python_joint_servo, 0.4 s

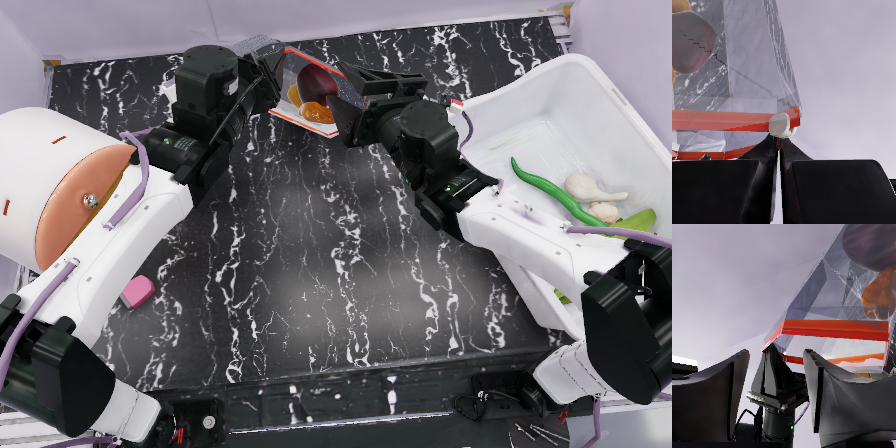R joints 31 96 59 27 11 113, 449 -34 250, 92 34 -17, -27 27 -93, 54. L joints -27 100 85 -10 -11 -117, 486 67 280, 89 -21 -40, 45 29 85, 1. Camera 17 10 825, 35 -2 -94, -9 -100 -1
right.servo_j([0.549, 1.668, 1.023, 0.465, 0.188, 1.968])
right.gripper.move(0.054)
left.servo_j([-0.468, 1.749, 1.479, -0.171, -0.197, -2.051])
left.gripper.move(0.001)

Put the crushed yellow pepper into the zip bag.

right.servo_j([0.526, 1.785, 1.137, 0.510, 0.142, 2.010])
right.gripper.move(0.055)
left.servo_j([-0.468, 1.751, 1.482, -0.175, -0.196, -2.046])
left.gripper.move(0.000)
